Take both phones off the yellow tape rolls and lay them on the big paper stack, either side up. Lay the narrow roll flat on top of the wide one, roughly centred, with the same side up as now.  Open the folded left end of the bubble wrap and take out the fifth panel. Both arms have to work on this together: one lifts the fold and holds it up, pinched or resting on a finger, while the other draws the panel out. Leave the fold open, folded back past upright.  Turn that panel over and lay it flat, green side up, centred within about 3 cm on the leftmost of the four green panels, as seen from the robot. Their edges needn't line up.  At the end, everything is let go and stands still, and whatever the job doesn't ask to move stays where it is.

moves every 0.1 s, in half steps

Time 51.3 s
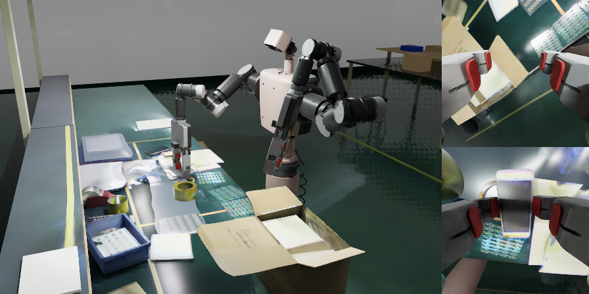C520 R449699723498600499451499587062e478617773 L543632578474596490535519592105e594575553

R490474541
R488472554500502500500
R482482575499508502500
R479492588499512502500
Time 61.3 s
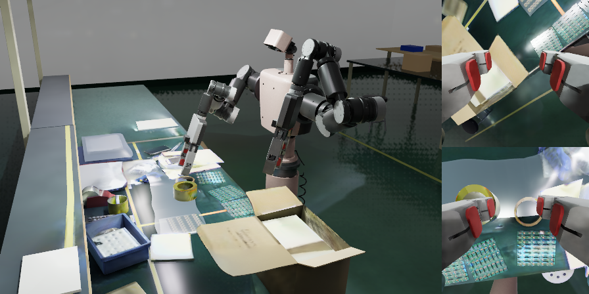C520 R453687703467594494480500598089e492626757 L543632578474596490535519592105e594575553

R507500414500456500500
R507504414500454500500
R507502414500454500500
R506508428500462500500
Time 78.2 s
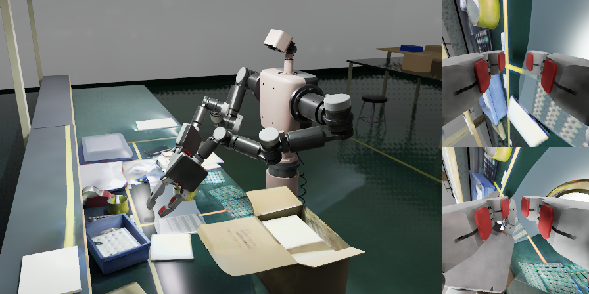C520 R445684660466570437532572562029e497646772 L430701628435572477568569523050e548637624

hold
hold
hold
hold
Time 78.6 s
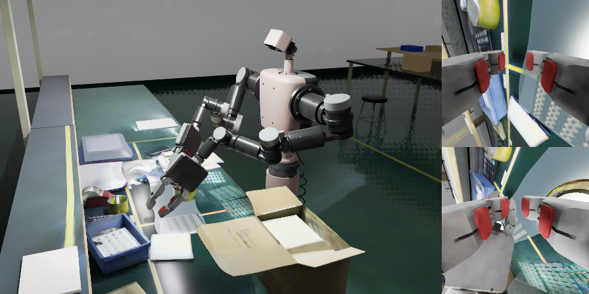C520 R445684660466570437532572562031e497646772 L430701628435572477568569523050e548637624

L500502500
L500504500
hold
hold
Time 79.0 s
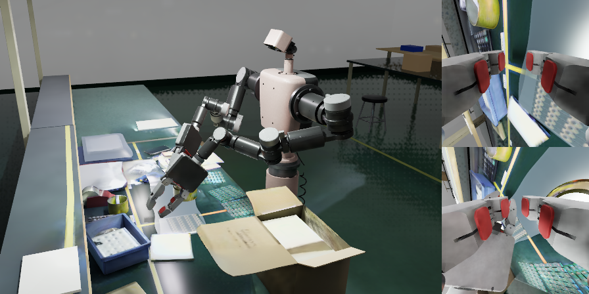C520 R445684660466570437532572562031e497646772 L430702628435572477568569523050e548637624

hold
hold
hold
L500502500
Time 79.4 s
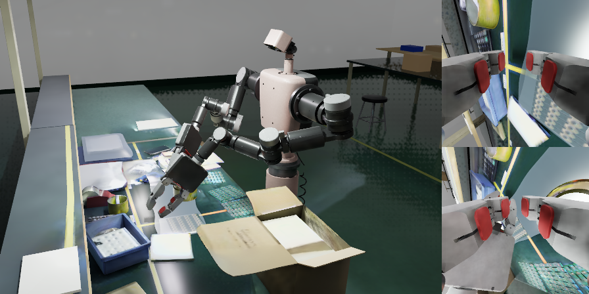C520 R445684660466570437532572562030e497646772 L430702628435572477568569523050e548637624

L500504500
hold
hold
hold
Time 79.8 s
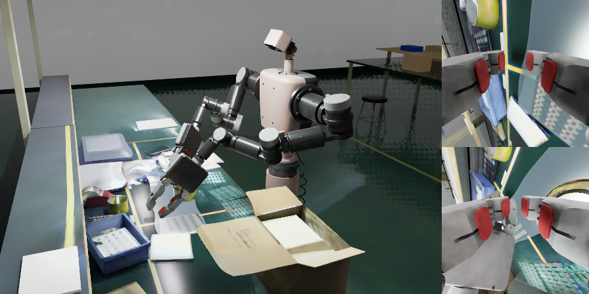C520 R445684660466570437532572562029e497646772 L430702628435572477568569523050e548637624

hold
hold
hold
hold
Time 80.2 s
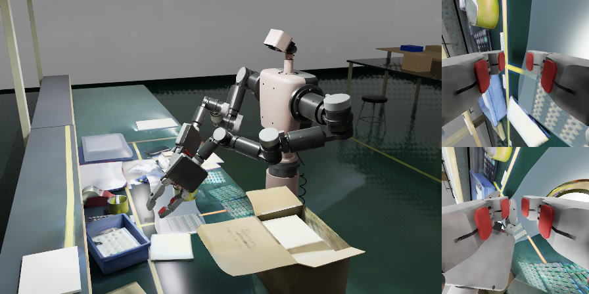C520 R445684660466570437532572562030e497646772 L430702628435572477568569523050e548637624

hold
hold
hold
hold
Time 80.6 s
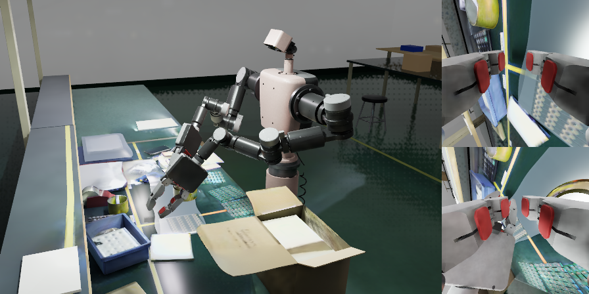C520 R445684660466570437532572562031e497646772 L430702628435572477568569523050e549637624

hold
L500498497
L501498496499498502500
L503500492
